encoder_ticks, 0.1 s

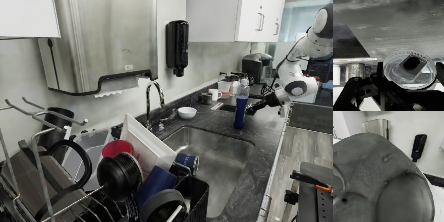R joints -62 54 -3 -87 87 130 -130, 611 467 71, 0 84 -55, -100 2 3, 79. Camera -572 251 447, 77 54 -33, 57 -82 -1
1347,2657,2019,1054,3040,3524,565,79

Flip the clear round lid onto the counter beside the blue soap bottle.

1341,2721,2037,1133,3056,3515,541,38
